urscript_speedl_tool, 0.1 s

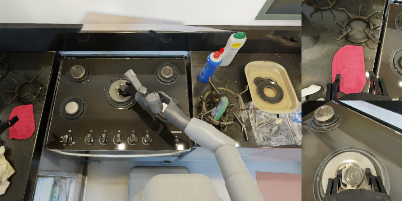R -144 960 459, -64 52 56, 70 9 71, 50. L -622 838 241, -23 74 63, 94 0 34, 60. Camera 982, 0 93 37, 100 0 0

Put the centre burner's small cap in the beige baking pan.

speedl(in_tool([-0.034, -0.002, 0.023, 0.00, 0.00, 0.00]), a=5) # right
rq_move(79) # right
speedl(in_tool([0.000, 0.000, 0.000, 0.00, 0.00, 0.00]), a=5) # left
rq_move(44) # left
